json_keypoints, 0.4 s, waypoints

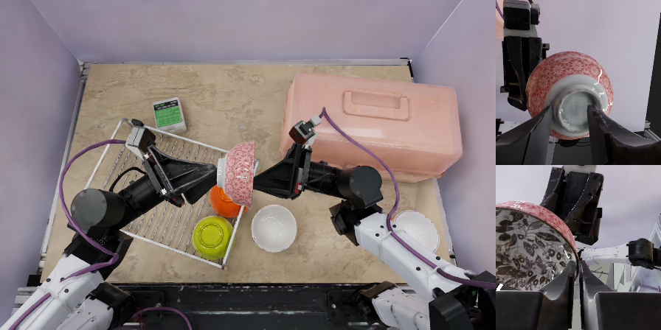R 243 -23 309, 20 97 16, 4 15 -99, 4. L 246 54 356, 54 -83 14, 1 17 98, 37. Camera 79 -16 847, 34 1 -94, 0 -100 -1
{"right": {"points": [218.8, -138.8, 289.9, 242.7, -24.7, 320.6, 243.8, -21.0, 296.9]}, "left": {"points": [181.5, 153.4, 339.8, 246.4, 58.5, 384.3, 245.6, 48.7, 328.6]}}

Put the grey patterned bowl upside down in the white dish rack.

{"right": {"points": [219.8, -139.6, 290.1, 243.3, -24.7, 317.5, 244.1, -21.9, 297.7]}, "left": {"points": [180.7, 151.9, 337.9, 241.5, 53.3, 379.1, 240.4, 45.0, 325.7]}}
